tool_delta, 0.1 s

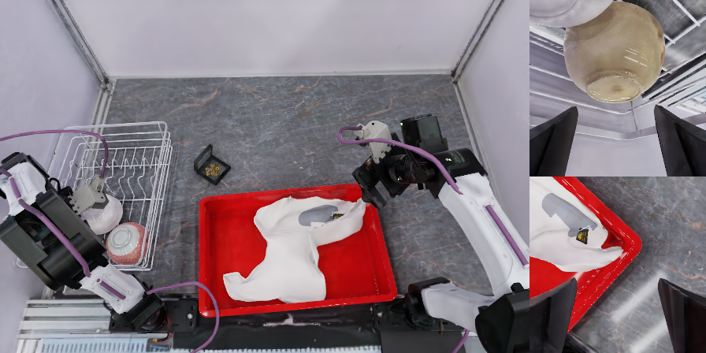R 227 780 409, -40 81 42, 70 -3 72, 85. L -532 863 322, -7 99 -10, 58 -4 -82, 75. Camera 957, -3 87 48, 100 3 0

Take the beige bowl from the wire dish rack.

R500500500 L504497513501503501499
